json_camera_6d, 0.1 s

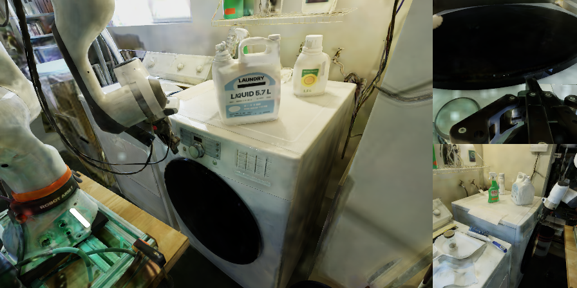R -155 25 786, 25 71 66, -71 -33 63, 0. Camera 413, -8 -84 -53
{"arm": {"position": [-0.155, 0.025, 0.786], "rotation": [-0.659, 0.625, -0.418, -0.708, -0.328, 0.626], "gripper": 0.000}}

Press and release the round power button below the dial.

{"arm": {"position": [-0.144, 0.021, 0.797], "rotation": [-0.656, 0.634, -0.411, -0.708, -0.327, 0.625], "gripper": 0.000}}
